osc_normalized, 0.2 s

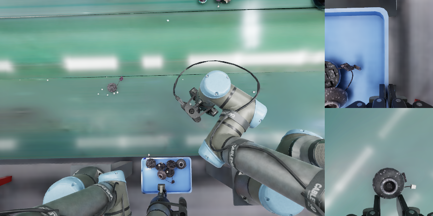R 312 -130 16, 0 0 -100, 75 66 0, 25. L -40 30 -22, 16 -10 -98, -99 0 -17, 6. Camera 143 16 862, 19 1 -98, -2 -100 -2

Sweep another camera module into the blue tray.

[-0.110, 0.125, 0.000, 0.000, 0.000, 0.000, 0.45, 0.000, 0.000, 0.000, 0.000, 0.000, 0.000, 1.00]
